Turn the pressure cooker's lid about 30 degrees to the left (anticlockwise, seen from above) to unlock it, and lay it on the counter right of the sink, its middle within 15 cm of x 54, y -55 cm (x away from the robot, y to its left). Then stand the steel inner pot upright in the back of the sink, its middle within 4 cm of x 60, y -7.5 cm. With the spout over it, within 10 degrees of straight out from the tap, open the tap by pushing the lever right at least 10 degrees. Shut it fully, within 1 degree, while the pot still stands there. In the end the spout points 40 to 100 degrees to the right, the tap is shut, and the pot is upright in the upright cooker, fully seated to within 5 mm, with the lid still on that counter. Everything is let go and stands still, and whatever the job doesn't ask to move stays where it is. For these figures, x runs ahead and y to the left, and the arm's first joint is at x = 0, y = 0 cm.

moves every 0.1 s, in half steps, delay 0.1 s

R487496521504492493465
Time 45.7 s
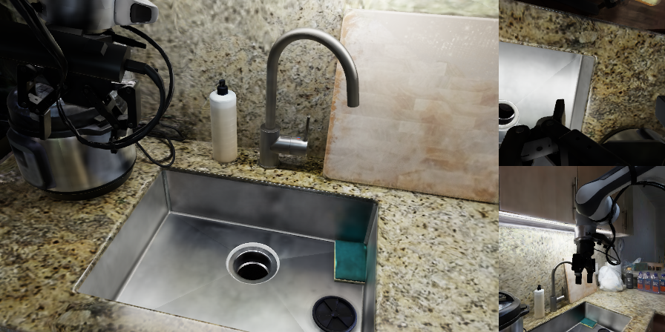C536 R441584374476597495403476503088e432499261

R474490543507486486465
R449482584514472473468
R432474616517462462479
R421468639520456456490
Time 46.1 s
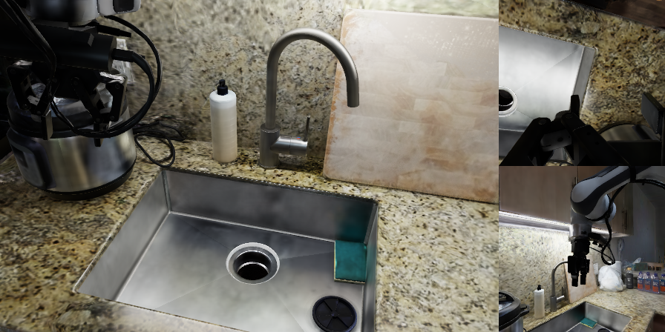C536 R435582382486599499401486491054e431498265

R415468650519454454500
R415468654521454454500
R419468656521454454500
R418468658521456454500
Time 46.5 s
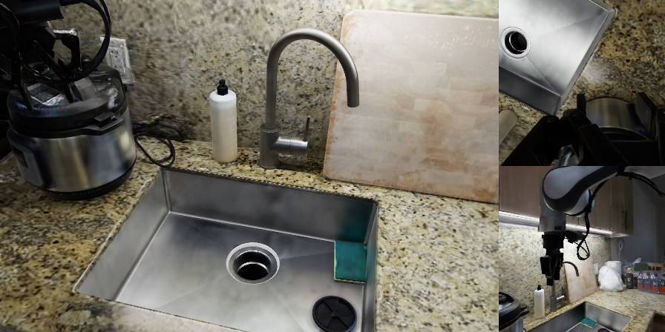C536 R422577402510599510407513466054e430496276

R417466660520456456500
R416470661522456457500
R415474663522456457500
R422488662521458459500
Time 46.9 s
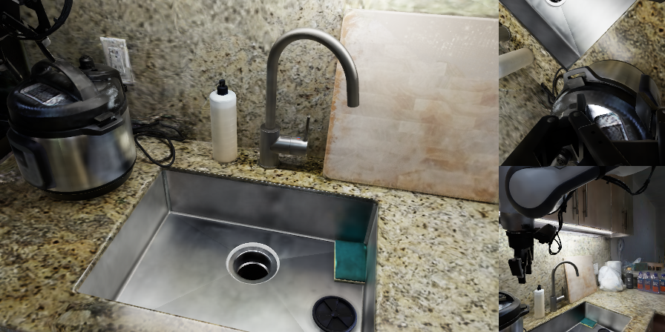C536 R411573421527593524421536450054e428496290

R428502661520458461500
R445516645515466470500
R458528627513472475500
R474526596510482485500
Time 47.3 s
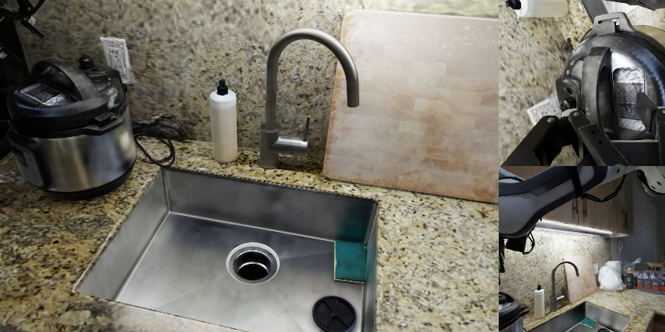C536 R402574441539583540443556440054e427498306

R484518572507488490500
R488504546504494496500
R490494529505496498500
R491488518
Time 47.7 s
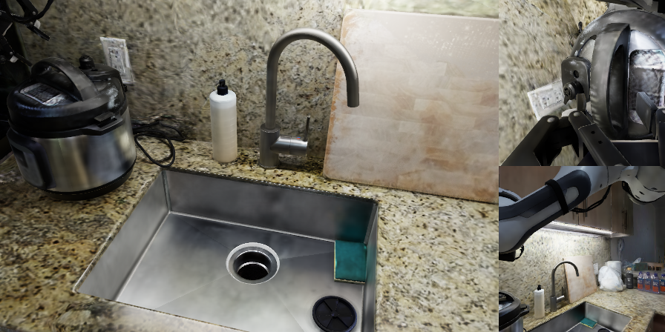C536 R400578450541580545451560437054e427501315

R494488512
R495490511
R497492510
R498494508
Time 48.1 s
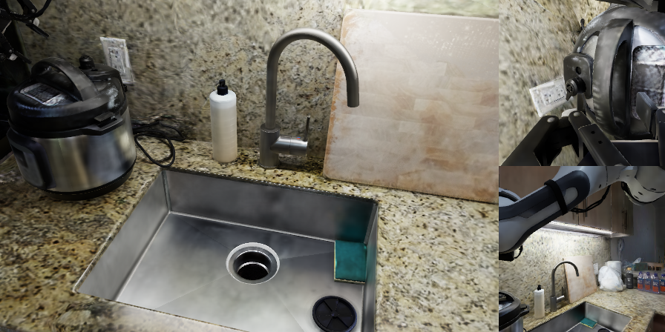C536 R399577451540579546451561438054e427502316

R499498506
R498500504
hold
hold
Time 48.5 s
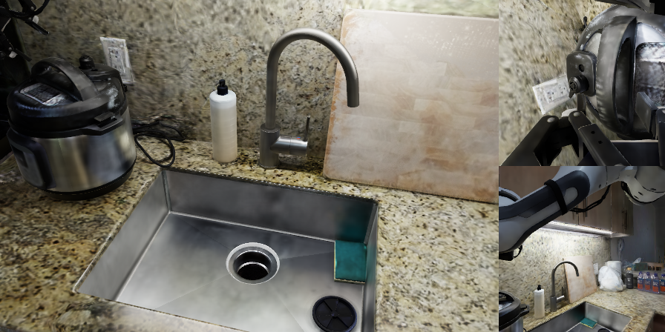C536 R399577451540579547451562438054e427502317

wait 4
R505512512
R509526522498500499500
R513540531
R517550538498498499500
R517550538
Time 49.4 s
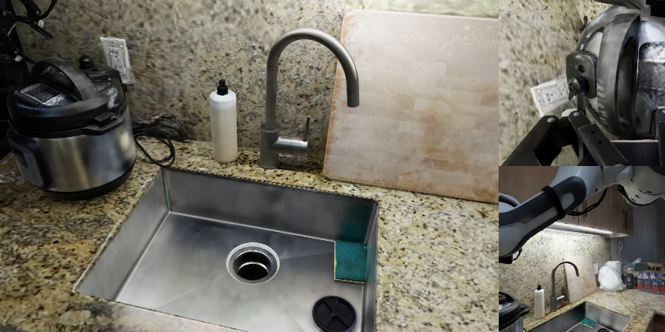C536 R400580454541579546452562438054e427503319

R517546533
R513536527
R512526522
R507514513
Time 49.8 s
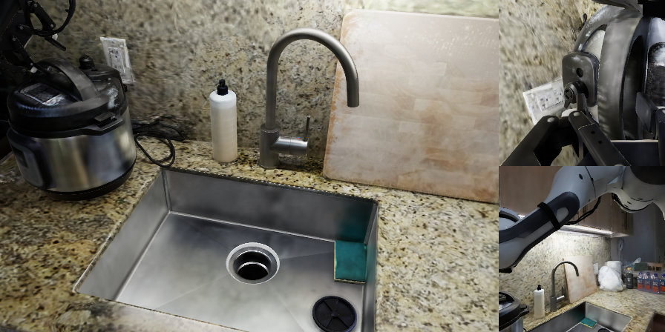C536 R403588459541579546452561437054e428506324

R504504506
R503498504
R502496501
hold
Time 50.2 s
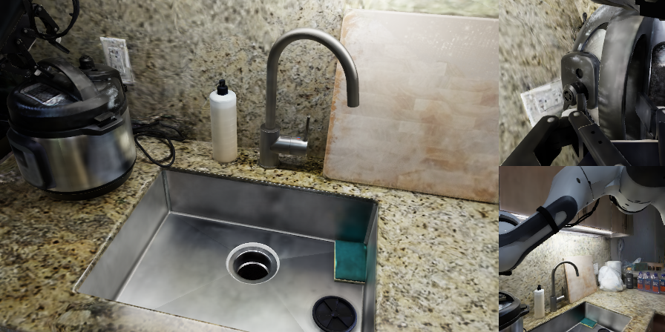C536 R403589460541579546452561437054e428506326

hold
hold
hold
R503498499500500500460
R503498499500500500460
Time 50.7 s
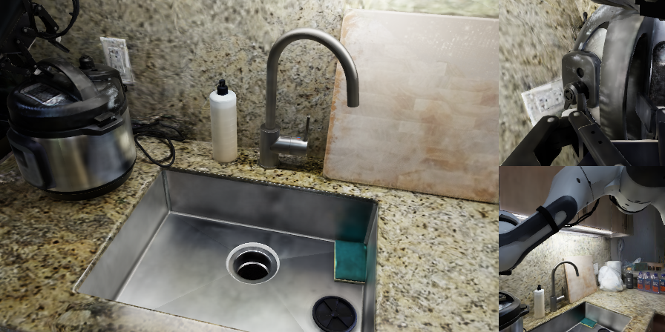C536 R403589460541579546452561437051e428506326

R503498499500500500460
R501498498500500500460
R500498500500488500470
R500498500500476500475
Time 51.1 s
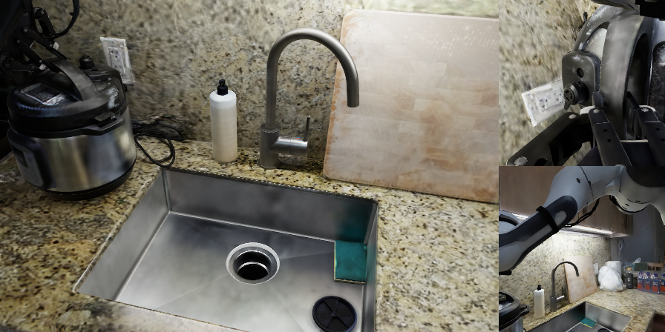C536 R403589460540579547452562437026e428506325

R498498499498458499475
R498498499498446499475
R496500498498436499490
R496500500499432497490
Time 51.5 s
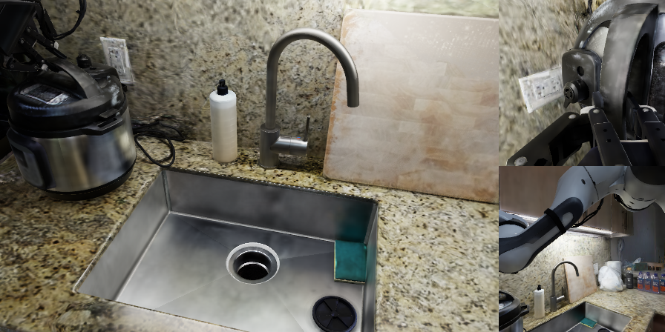C536 R403589461532579553463561430026e430504322

R496500498499436497490
R497500496499440497490
R496500498498452499490
R496498498499462497490
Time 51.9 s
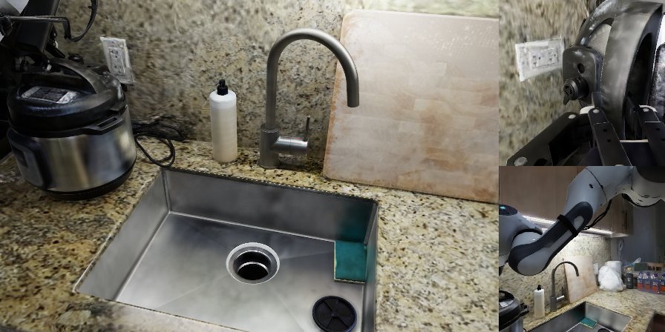C536 R403589461515579560484562423026e432502318

R496498498499476497490
R496498498497484496490
R496488498497490496490
R496478498497492496490
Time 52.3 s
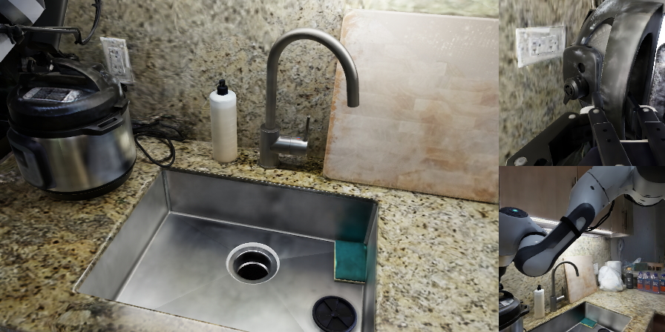C536 R402589461509578561493562422026e433502318

R497460496499494497490
R497442496
R497422496
R499404497
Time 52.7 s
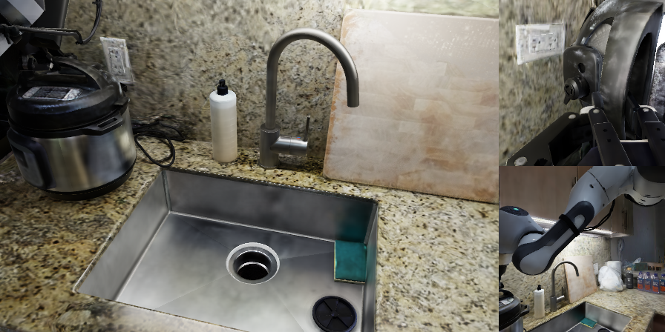C536 R402588461507579560494561421026e433502317

R502404496
R503412495
R503432495
R503448495
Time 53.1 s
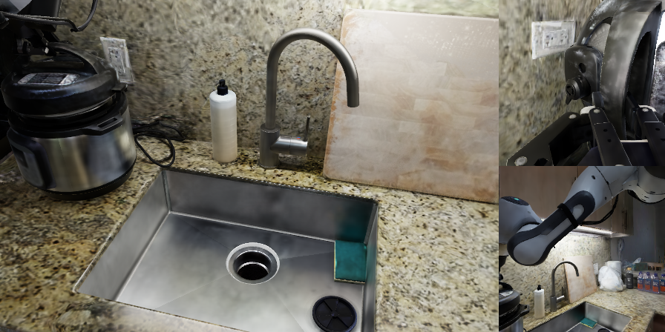C536 R402580461507579561495561421025e433501314

R503460495
R504462497
R504462497
R502464496
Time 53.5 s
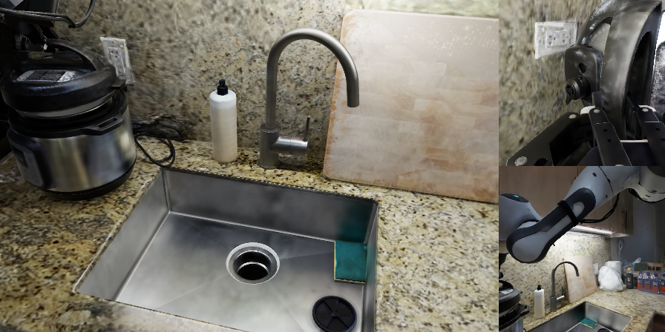C536 R402578461507579561495561421025e432500313

R502472496
R502484496
hold
R502506501
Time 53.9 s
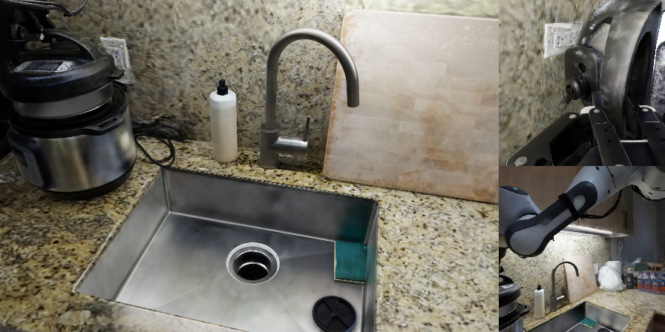C536 R402573460508578561496562422025e432499311

R501508503
R499508502
R499508502
R497508501
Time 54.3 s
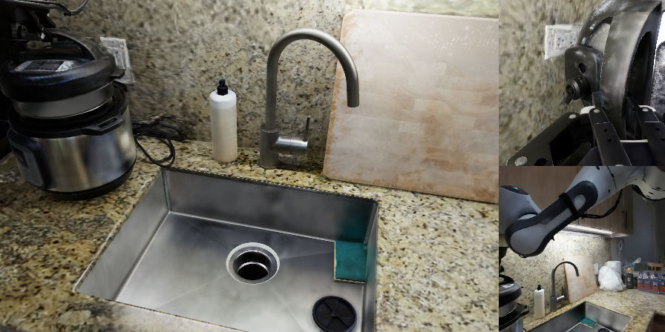C536 R402573460509579561496562421025e432499311

R496506503
R496504503
R496502503
R496500503
